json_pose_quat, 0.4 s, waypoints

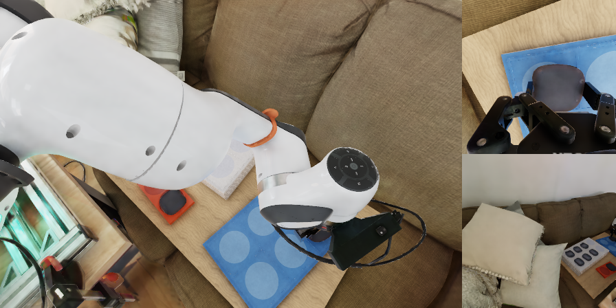R 492 -529 233, 4 -5 -100, -96 27 -5, 74. Camera 278 -518 880, 30 42 -86, 70 -71 -11
{"arm": {"position": [0.492, -0.529, 0.233], "rotation": [0.000, -0.603, 0.797, -0.033], "gripper": 0.074}}

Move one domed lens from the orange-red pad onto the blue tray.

{"arm": {"position": [0.506, -0.524, 0.215], "rotation": [0.004, -0.592, 0.805, -0.025], "gripper": 0.034}}
